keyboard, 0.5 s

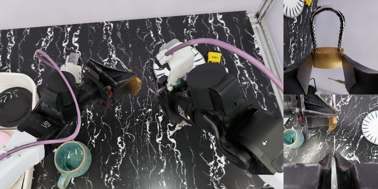R 34 521 232, -56 53 63, 78 8 63, 6. L -42 589 306, 66 29 70, 20 -96 21, 57. Camera 847, -1 91 42, 100 1 0

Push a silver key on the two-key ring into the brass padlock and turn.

R> a2 w2 x6 L> d3 r2 s1 q1 l1 x41
